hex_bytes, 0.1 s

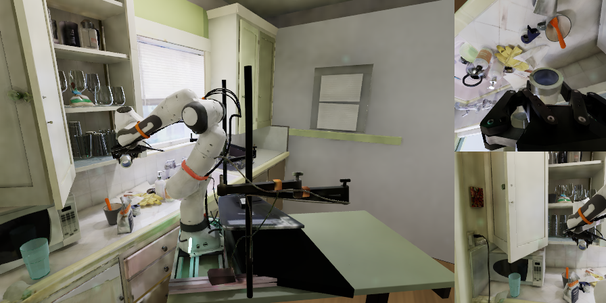R -576 354 1247, -25 87 43, -91 -6 -41, 59. Camera 715, 0 23 97, 100 0 0

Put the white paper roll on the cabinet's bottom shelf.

76C8577697DA80385AC73
